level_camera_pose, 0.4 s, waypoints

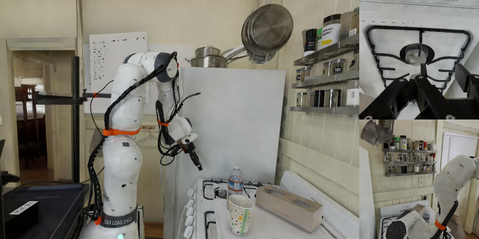R 139 372 1025, 54 84 -4, 5 1 100, 42. Camera 488, 0 9 100, 100 -5 0
R535593506554584496505501600042

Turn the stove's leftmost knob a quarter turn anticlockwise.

R515623514588547493508500600042
